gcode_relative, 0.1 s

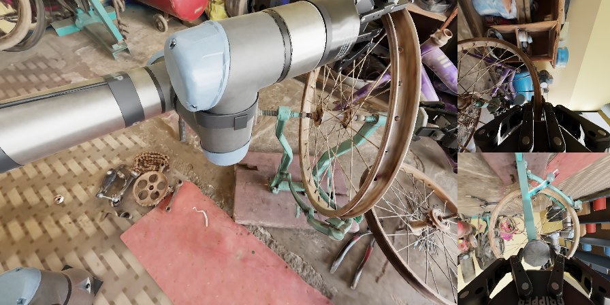R 588 -271 404, -26 96 1, -95 -26 17, 65. L 545 -103 616, 75 -66 -3, 1 -3 100, 17. Camera 152 4 751, 54 19 -82, 33 -94 -1

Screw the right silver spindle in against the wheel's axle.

T1 G91 G1 X0.0 Y-0.6 Z-0.1 A-1.0 B3.8 C0.0 S76.4
T2 G91 G1 X0.0 Y0.0 Z0.0 A0.0 B0.0 C0.0 S0.2
